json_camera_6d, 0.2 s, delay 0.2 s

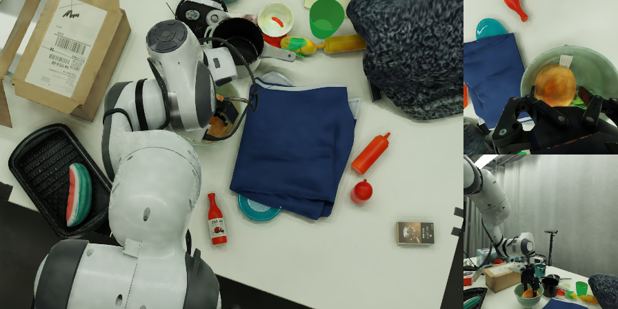R -50 -85 1305, 16 31 94, -88 -39 28, 88. Camera 1322, 0 -22 -98
{"arm": {"position": [-0.050, -0.085, 1.305], "rotation": [-0.457, 0.865, -0.209, -0.875, -0.394, 0.280], "gripper": 0.088}}

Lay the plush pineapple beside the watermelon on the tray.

{"arm": {"position": [-0.047, -0.080, 1.317], "rotation": [-0.460, 0.868, -0.187, -0.873, -0.404, 0.274], "gripper": 0.088}}
